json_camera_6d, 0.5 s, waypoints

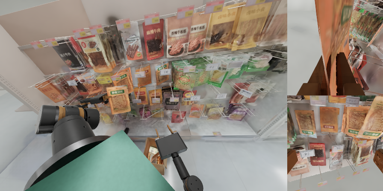R 118 208 607, -27 -61 74, -95 29 -10, 72. L -277 9 821, 97 -15 -21, 16 -31 94, 4. Base. Head 49 43. Camera 1356, -16 -77 -62
{"right": {"position": [0.118, 0.208, 0.607], "rotation": [0.149, 0.737, 0.660, -0.953, 0.286, -0.104], "gripper": 0.072}, "left": {"position": [-0.277, 0.009, 0.821], "rotation": [0.204, 0.940, 0.274, 0.156, -0.307, 0.939], "gripper": 0.004}, "base": [0.000, 0.000, 0.000], "head": [0.850, 0.751]}

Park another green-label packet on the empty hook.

{"right": {"position": [0.118, 0.208, 0.607], "rotation": [0.149, 0.737, 0.660, -0.952, 0.286, -0.105], "gripper": 0.072}, "left": {"position": [-0.278, -0.047, 0.849], "rotation": [0.207, 0.939, 0.275, 0.158, -0.309, 0.938], "gripper": 0.002}, "base": [0.000, 0.000, -0.002], "head": [0.849, 0.752]}
